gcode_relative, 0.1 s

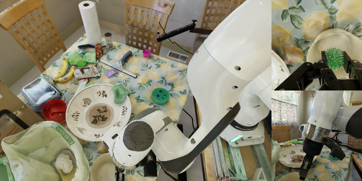R 502 218 116, 22 0 -97, -5 100 -2, 33. Camera 423 351 812, 4 -58 -82, -100 -8 0

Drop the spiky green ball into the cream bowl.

G91 G1 X3.0 Y2.0 Z-7.8 A0.0 B0.0 C-0.1 S0.4
